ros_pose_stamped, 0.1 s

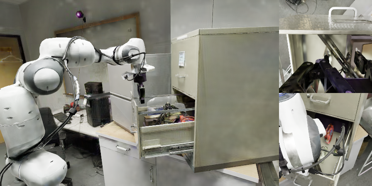R 537 -122 409, 3 -3 -100, 75 66 0, 50. Camera -170 -598 659, 80 55 -23, 56 -83 -5
pose: {position: {x: 0.5365, y: -0.1219, z: 0.4094}, orientation: {x: 0.412, y: 0.911, z: -0.009, w: 0.019}}
gripper: {position: 0.0499}

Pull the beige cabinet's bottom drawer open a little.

pose: {position: {x: 0.5342, y: -0.1219, z: 0.4095}, orientation: {x: 0.413, y: 0.911, z: -0.009, w: 0.021}}
gripper: {position: 0.0502}
